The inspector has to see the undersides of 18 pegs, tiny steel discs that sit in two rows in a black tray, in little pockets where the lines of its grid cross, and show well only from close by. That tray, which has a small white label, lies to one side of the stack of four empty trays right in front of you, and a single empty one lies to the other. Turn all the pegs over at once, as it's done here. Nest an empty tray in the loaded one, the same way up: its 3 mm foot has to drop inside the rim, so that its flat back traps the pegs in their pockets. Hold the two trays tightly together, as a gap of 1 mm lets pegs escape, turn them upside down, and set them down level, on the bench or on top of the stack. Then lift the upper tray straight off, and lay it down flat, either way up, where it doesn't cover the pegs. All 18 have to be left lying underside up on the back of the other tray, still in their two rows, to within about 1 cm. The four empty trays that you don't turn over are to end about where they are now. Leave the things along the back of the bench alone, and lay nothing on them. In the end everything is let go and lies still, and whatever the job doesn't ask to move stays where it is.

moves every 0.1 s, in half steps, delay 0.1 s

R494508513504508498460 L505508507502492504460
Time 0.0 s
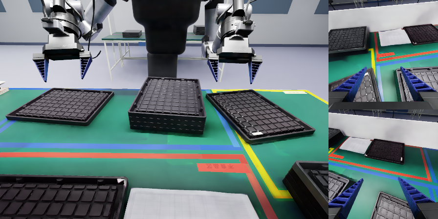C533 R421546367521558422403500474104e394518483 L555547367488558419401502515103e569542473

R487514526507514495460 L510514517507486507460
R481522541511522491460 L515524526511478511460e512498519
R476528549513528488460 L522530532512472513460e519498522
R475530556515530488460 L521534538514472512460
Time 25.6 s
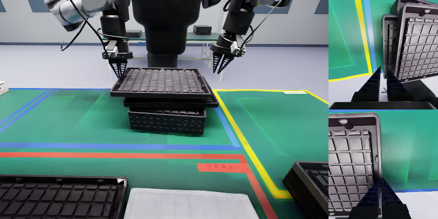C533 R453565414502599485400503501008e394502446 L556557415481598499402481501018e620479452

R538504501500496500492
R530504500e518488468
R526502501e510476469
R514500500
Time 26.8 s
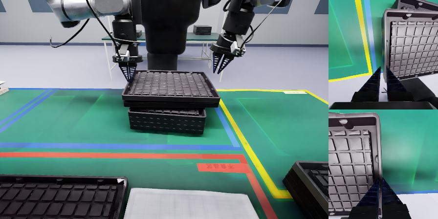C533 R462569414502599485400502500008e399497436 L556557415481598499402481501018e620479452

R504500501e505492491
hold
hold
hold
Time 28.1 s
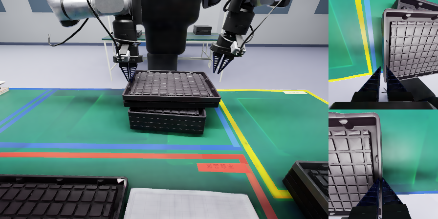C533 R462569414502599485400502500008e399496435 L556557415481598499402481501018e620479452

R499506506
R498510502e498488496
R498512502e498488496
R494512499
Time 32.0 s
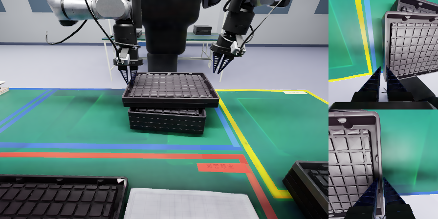C533 R462572416502599485400502501017e398496435 L555557415481598499402481501018e620479452

R500472498
R500462498
R500456498
R501472496
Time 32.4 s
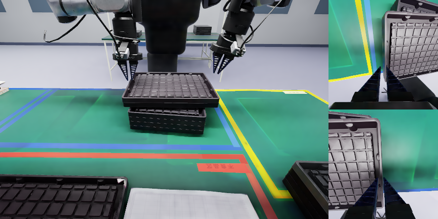C533 R462566416502599485400502501017e398493434 L555557415481598499402481501018e620479452

R501492496e498484496
Re496488499
hold
hold
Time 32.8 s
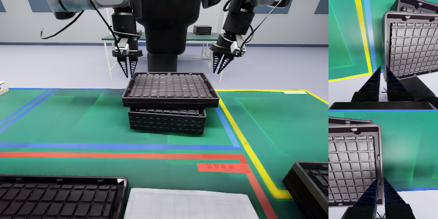C533 R462564415502599485400502501017e398490433 L555557415481598499402481501018e621479452

hold
R496500500501500492540 L500502500501498508540
R494500501502502484540 L502504500500498514540
R488500501503504473540 L508508501499494520540
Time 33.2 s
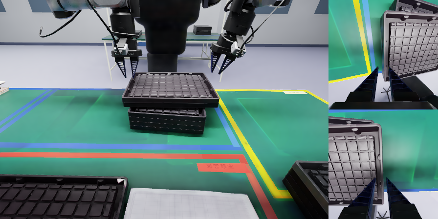C533 R462564415506599485400506501041e395488437 L555557416477597499403477501042e621477454

R488500503502504468523 L508508503497492527522
R482500502502506468510 L512510502498490529510
R486500502504504465500 L512512502500490530500
R479502497502506466500 L514512502499490528500
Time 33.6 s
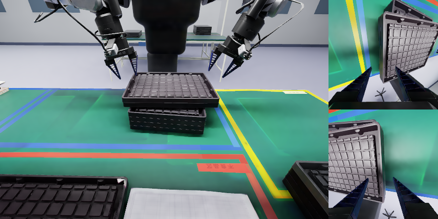C533 R460563416530595487405530502073e384480451 L556558416457590496410457498073e624471463

R479502497502506466500 L516512502499490528500
R478504499504506467500 L514512502500490530500
R477504495504508467500 L516514500498488529500
R477504495502508468500 L514514500498488529500
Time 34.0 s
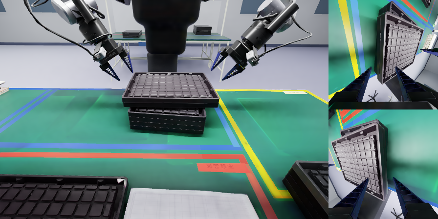C533 R458563417554583488416555505073e379473463 L558560417438578492422438494074e625470469

R477504495502508468500 L512514502500490530500
R479506497502508468500 L508516503498490531500e501572538
R482510498502508468500 L504518500496488529500
R488516499500510466500 L500520500496488529500
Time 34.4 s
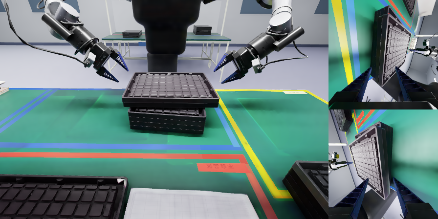C533 R455562416573567487433574508073e378476469 L559563417423562486438422491074e625481475

R492520499498512466500 L500522500494488529500
R496526500496514468500 L498524500494486531500
R500528498494514468500e520590544 L496526500494486529500
R502530500494514468500e529596543 L496528500494488529500
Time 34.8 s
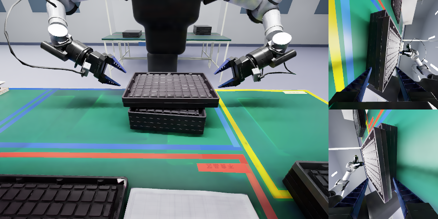C533 R455566417586546479455589509073e380490476 L558567417413543476458410491074e622497482

R502530498492516469500 L494526503494488529500
R508528497492514467500 L485522496494488529500
R515526494492512467500 L475518491494492531500
R523518487493508475500 L470510488493496525500
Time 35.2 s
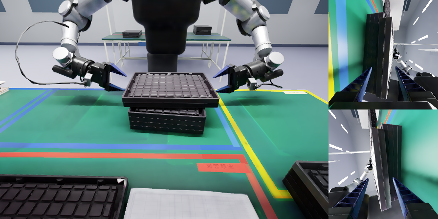C533 R457570417592525470476597507073e386507482 L557571418408524468476403494074e615511484

R527510489496504482500 L474506487494498517500
R523504489496502486500 L479502491496500513500
R519504492497500488500 L481502492497500510500
R515504492497500490500 L487500494497500508500
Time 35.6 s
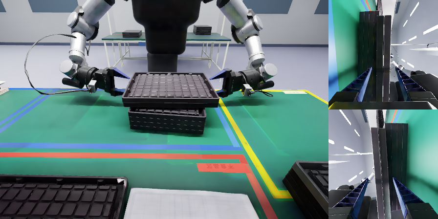C533 R462572415594508466492600503073e395519480 L551572416406509466492400498074e608521480

R513502494497500492500 L489500495499500506500
R511502495 L489500495499498504500
R511502495497500494500 L489500495499500504500
R511502495497500494500 L489500495499500506500
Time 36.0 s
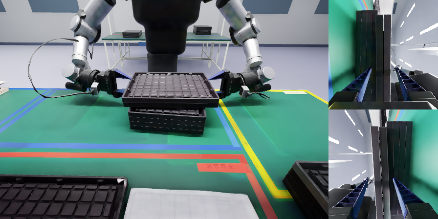C533 R464572414594503466497600501073e398522478 L549573415406505465495400499074e605524478

R512504497499500494500 L489500495497500506500e481518494
R508502497 L492500499
R504502500 L498498496
Re508506503
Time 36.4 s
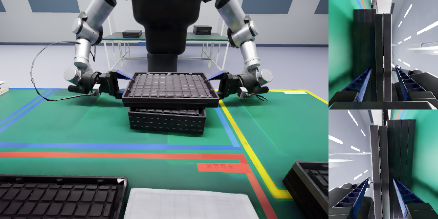C533 R466573413594500466501600500073e400524477 L547573414406501465499400501074e603526478

Re508506503
hold
hold
hold
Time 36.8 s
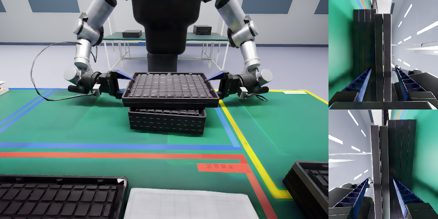C533 R466573413594499466501600500073e401525477 L547573414406501465499400501074e603526478

hold
hold
R500502498500500500460 L500500500500500500460
R500502500500500500460 L500500500500500500460
R502498498498500500460 L500500500500500500460
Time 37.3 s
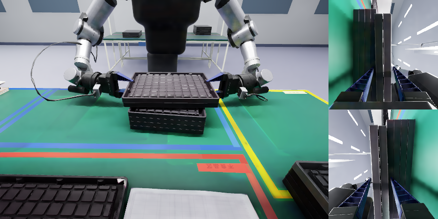C533 R466573413594500466501600500050e401525477 L547573414406501465499400500050e603526478

R502498498498500498460 L500500500500500500460
R502498498498500498462 L500500500500500500461
R502496498500500500462 L500500500500500500461
R502496498500500500462 L500498500500500500461
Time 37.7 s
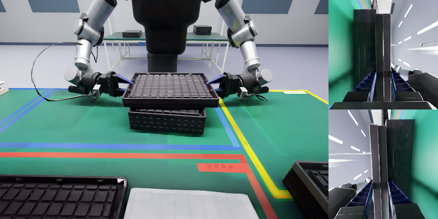C533 R466573413594500466500600500039e401525477 L547573414406501465498400500039e603526478

hold
hold
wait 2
R500478502 L500480502
R500458502 L500460502
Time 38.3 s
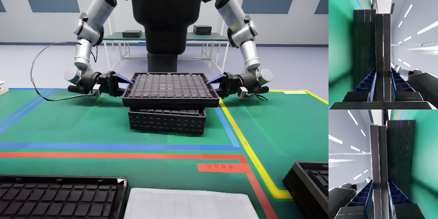C533 R466572413594500466500600500039e400524478 L547572414406502465498400500039e604525478

R500428500500494500490 L498432502500506502490
R500410502502488500490 L498412502502512502490
R500402502512484499490 L498402500512518501490
R500406504524480499490 L500404502524520501490
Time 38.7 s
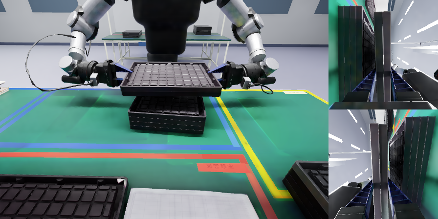C533 R466560413595500470501600501039e394518481 L547560414405502469499400498039e610519482

R500424502530480498490 L500422502529518502490e531456486
R500442500532484498490e481468474 L500442500531516502490e518470482
R500456504534486496490e489480479 L500454500533514504490
R500460502534488496490 L500460498533512504490
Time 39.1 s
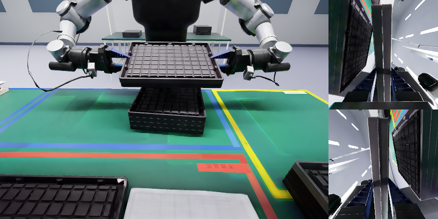C533 R466543414599503484501596527039e387507475 L547543415401506484499404473039e617508478

R500466500536488496490 L500466500535510506490
R500470500536488496490 L500468500533510506490
R500474498536490496490 L500472500535510506490
R500476498536492496490 L500474500535508506490
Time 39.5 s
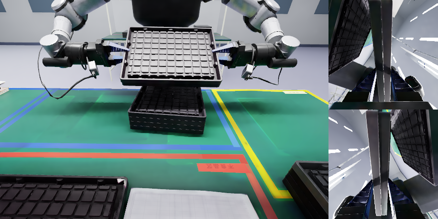C533 R467537414600502494501585552039e386504470 L547536415400505494499415448039e619504473

R500482498536494496490e505506491 L500480500535506506490
R498484498538496495490e505510495 L500482500535506506490
R498488498536498496490 L500486498535504504490e495510495
R500492496536498498490 L502488498537504503490e494512499
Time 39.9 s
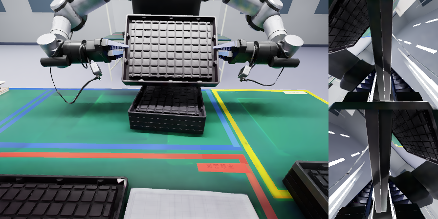C533 R467533415600500499501568574039e386504468 L547533415400502499499432426039e619503470

R500496496538498499490 L502494498537502503490
R498498496538500501490 L500498498534500502490
R498500496538500501490e503508510 L500498498536500500490
R500502496538502501490e503512512 L502498498536500500490
